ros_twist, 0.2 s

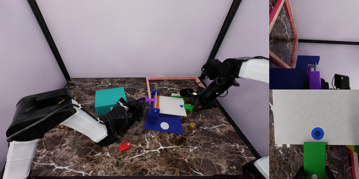R 281 -282 151, 5 34 -94, 99 -16 0, 27. L 319 -39 158, 82 -57 5, 2 11 99, 14. Camera -89 1 581, 76 1 -65, 0 -100 -1

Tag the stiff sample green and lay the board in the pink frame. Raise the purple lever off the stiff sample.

right_twist: {linear: {x: 0.012, y: 0.024, z: 0.000}, angular: {x: 0.13, y: -0.01, z: 0.05}}
right_gripper: {position: 0.000}
left_twist: {linear: {x: 0.000, y: 0.000, z: 0.000}, angular: {x: 0.00, y: 0.00, z: 0.00}}
left_gripper: {position: 0.000}
